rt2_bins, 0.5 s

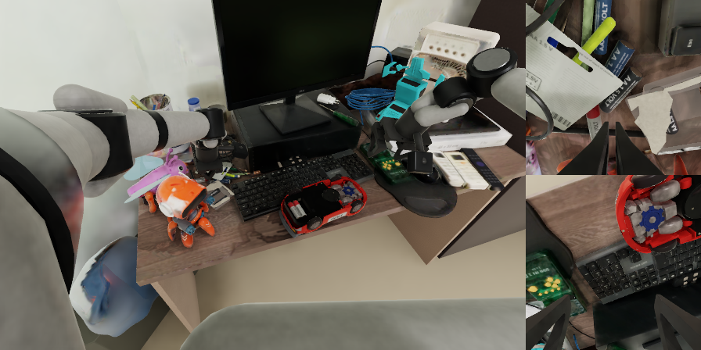R 544 -240 159, 20 18 -96, -1 98 18, 69. L 594 219 46, 10 14 -99, -95 -28 -14, 5. Base. Camera 63 61 586, 70 0 -71, -2 -100 -1

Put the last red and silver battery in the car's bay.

0 128 128 128 128 128 128 56 142 160 136 171 137 127 194 128 128 128
